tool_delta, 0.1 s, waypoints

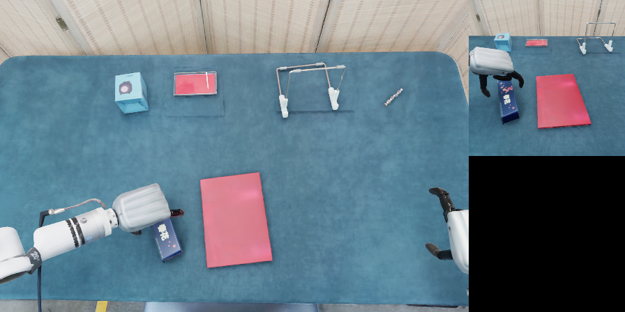R 375 671 132, -39 80 45, -4 -51 86, 104, tips -23 69 134, -35 161 135, -34 87 88, -48 86 75, -63 84 62. L -197 786 151, 10 97 -23, 92 0 38, 90, tips 13 79 131, 28 159 137, 35 91 91, 42 91 65, 60 93 55. Camera 848, -2 93 38, 100 3 0

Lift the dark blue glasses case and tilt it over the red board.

L499499517500500499497
